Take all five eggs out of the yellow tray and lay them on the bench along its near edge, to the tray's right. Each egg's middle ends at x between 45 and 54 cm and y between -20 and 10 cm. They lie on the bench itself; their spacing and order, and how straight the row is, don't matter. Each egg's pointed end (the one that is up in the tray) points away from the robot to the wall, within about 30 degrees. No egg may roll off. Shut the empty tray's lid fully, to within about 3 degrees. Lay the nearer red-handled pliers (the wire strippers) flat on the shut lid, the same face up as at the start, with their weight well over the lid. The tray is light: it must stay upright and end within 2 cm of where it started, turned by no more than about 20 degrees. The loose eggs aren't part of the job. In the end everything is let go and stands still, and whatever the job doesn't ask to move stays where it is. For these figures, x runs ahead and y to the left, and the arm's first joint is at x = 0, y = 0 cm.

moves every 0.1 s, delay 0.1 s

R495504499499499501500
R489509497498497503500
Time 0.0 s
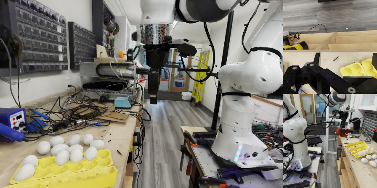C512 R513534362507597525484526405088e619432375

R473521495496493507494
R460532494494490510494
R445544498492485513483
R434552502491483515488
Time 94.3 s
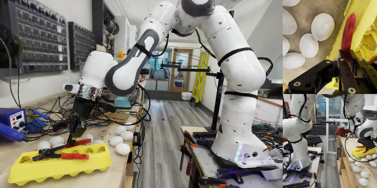C512 R440580365471594481558501418012e547453404

hold
hold
hold
hold
R500500501501501500525
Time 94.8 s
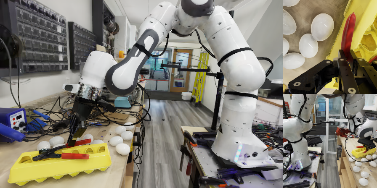C512 R440580365472594480558500418012e547453404

R500500501501501500525
R500500501501501500524
R499499501501501500515
R499499501501501501505
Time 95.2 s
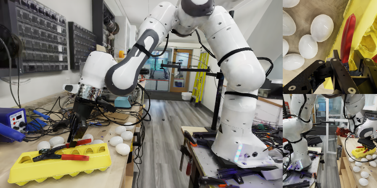C512 R440580365472594480558500418037e547453404

R499499501
R499499501
R499498501
R498497500
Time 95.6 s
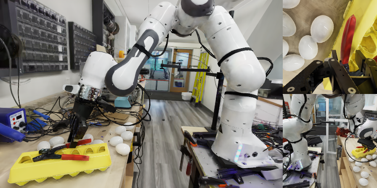C512 R440581365473594481558500418037e547453404

R498497501
R498497501
R500497501
R501492501
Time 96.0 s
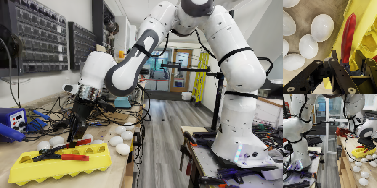C512 R440580365472594481557501418037e547453404

R502487501
R505474502
R510462502
R519457504
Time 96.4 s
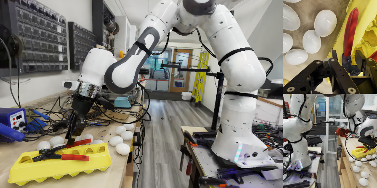C512 R438575365469593481557502418037e550450403

R527458507500499497500
R530469508500498497500
R529480508501497497500
R524492505501497497500
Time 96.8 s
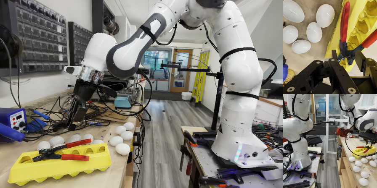C512 R441563366469593481555502417037e557445402

R519498503500497497500
R514501501500497497500
R511501500499497497500
R510501500499497498500
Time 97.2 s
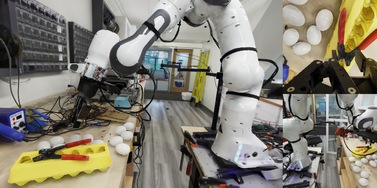C512 R443562367469593482555502417037e560443402

R509500500499497498500
R507500501500497498500
R505499501
R502499500
